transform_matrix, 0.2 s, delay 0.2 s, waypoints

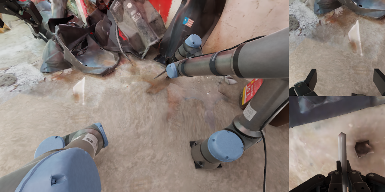R 564 -209 85, 28 25 -93, -73 -57 -37, 7. L 324 388 513, 25 27 -93, 10 -96 -25, 87. Camera -110 6 749, 56 -5 -83, -4 -100 3
right matrix: 0.626 -0.729 0.276 0.564 -0.779 -0.573 0.253 -0.209 -0.026 -0.374 -0.927 0.085; gripper: 0.007
left matrix: 0.963 0.096 0.253 0.324 0.025 -0.962 0.271 0.388 0.269 -0.255 -0.929 0.513; gripper: 0.087

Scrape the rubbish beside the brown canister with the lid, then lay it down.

right matrix: 0.626 -0.730 0.273 0.562 -0.779 -0.573 0.256 -0.214 -0.030 -0.373 -0.927 0.069; gripper: 0.000
left matrix: 0.964 0.095 0.250 0.325 0.024 -0.962 0.273 0.387 0.266 -0.257 -0.929 0.514; gripper: 0.088
